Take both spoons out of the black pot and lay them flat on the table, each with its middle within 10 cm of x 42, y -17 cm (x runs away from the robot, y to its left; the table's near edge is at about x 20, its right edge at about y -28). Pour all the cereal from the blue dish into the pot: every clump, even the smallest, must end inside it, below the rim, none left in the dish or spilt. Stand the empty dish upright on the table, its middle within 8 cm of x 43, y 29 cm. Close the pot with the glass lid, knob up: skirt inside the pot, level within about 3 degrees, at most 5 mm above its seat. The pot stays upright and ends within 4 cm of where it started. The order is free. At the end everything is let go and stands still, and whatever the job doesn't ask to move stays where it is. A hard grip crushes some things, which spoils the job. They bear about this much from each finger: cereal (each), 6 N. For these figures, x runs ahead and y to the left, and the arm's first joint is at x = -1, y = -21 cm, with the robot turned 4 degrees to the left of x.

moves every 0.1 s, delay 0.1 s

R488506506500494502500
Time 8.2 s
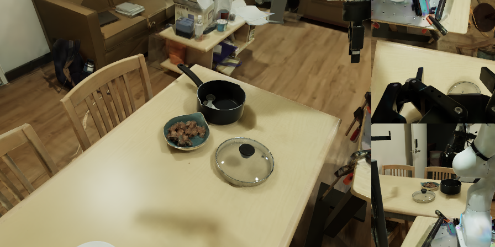C544 R627611433519593467459477412088e722513419

R476512512501488504500
R457522522501479507488
R442530530502472508488
R430535536502466509484
R424539539501464509493
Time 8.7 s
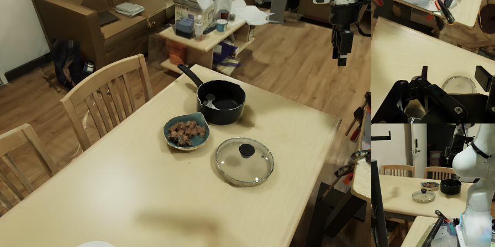C544 R614618440515595473483476404075e711512423

R421540540501463509486
R421540541502462509493
R420540542502462509487
R420539541502462510493
R420539541502462510485
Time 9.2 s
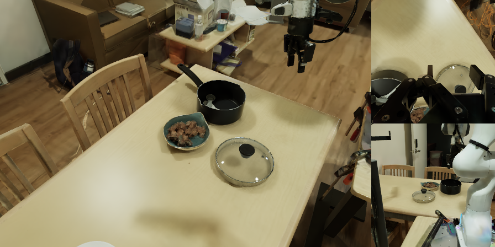C544 R588632453511598482530479407056e684515432

R420539542502462510490
R420539542503462510485
R419540543503462511492
R423539542502464511487
R426537540502466510494
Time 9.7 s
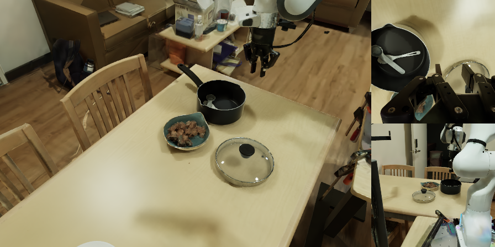C544 R561646466503599488571489430036e661525440

R435532535502470509492
R442528531501474508500
R454521524501479506495
R463516519501484505500
R475510513501489503500
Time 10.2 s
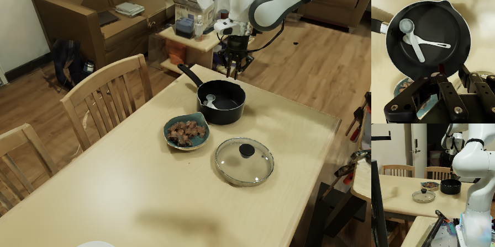C544 R543655476497599490589498454026e648537447

R484505508500493502500
R490502505500496501500
R494500504
R496500504
R498501504
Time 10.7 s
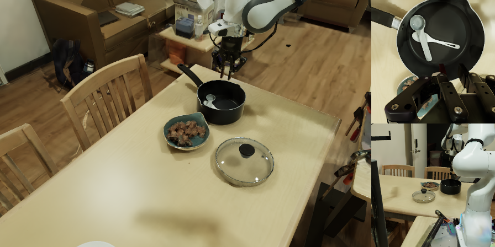C544 R539656477496599490591500458026e645541449

R499502504
R500502502
hold
hold
hold
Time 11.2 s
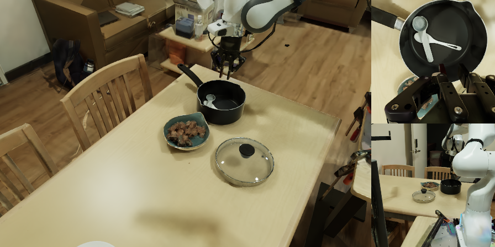C544 R539657478496599490591500460026e645542450

hold
hold
hold
hold
R501510508505497503500
R501521516510494507500
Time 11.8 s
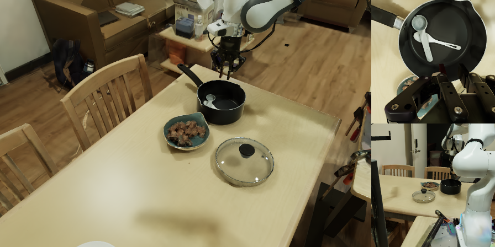C544 R539657478496599491592500460026e644542450

R501533523515491511500
R505542526517489512500
R506546525517489512500
R505545523516489511500
R503536518513491509500
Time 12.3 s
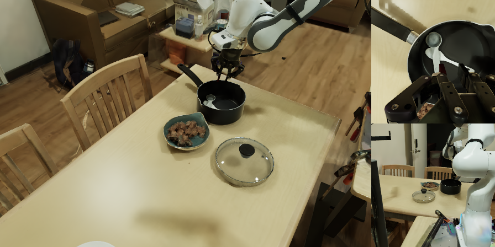C544 R538671488483598508595518474026e643545450

R499535514510494507500
R495536512507496506500
R493532510506497505500
R491531509504498503500
R489528509503499503500
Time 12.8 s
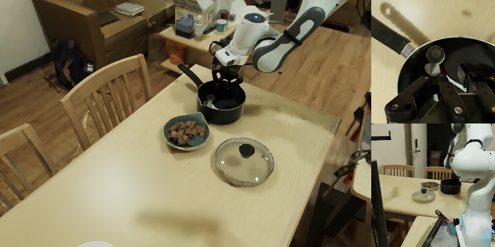C544 R538685492478596514595525481026e638552451

R487521508503499502500
R488517507502499503500
R489515507502499502500
R491510505502500502500
R492510505502500502500
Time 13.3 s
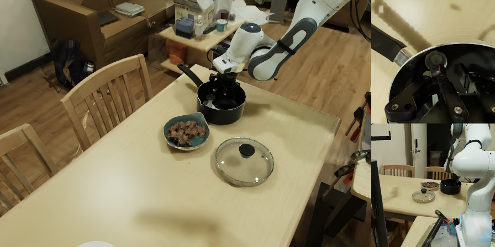C544 R536692493478596514595525481026e635559453

R493509505502500502500
R494509505502500502500
R494507504502500502500
R494507504502500503500
R494507504502500503500
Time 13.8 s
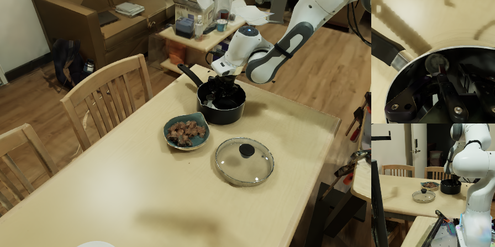C544 R535695494478596515595525481026e634562453

R494509505502500503500
R495507504
R496504504
R496502504
R496500504
